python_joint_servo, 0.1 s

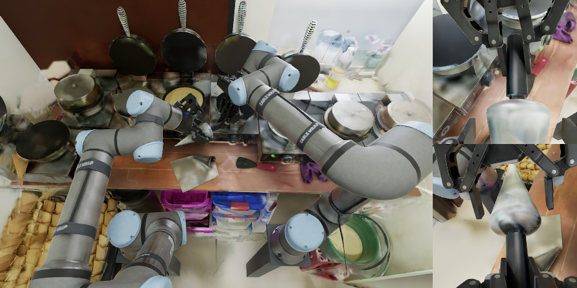R joints -56 -90 -96 -90 127 -81, 371 -19 325, -41 45 -79, 88 44 -21, 25. L joints -85 -56 -128 -69 54 62, 338 44 319, 29 -56 -77, -89 -46 0, 88. Camera -200 3 1018, 57 0 -82, 2 -100 2
right.servo_j([-0.975, -1.577, -1.682, -1.566, 2.218, -1.413])
right.gripper.move(0.025)
left.servo_j([-1.480, -0.975, -2.226, -1.210, 0.947, 1.077])
left.gripper.move(0.088)

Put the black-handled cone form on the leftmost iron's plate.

right.gripper.move(0.013)
left.servo_j([-1.492, -0.985, -2.233, -1.186, 0.951, 1.062])
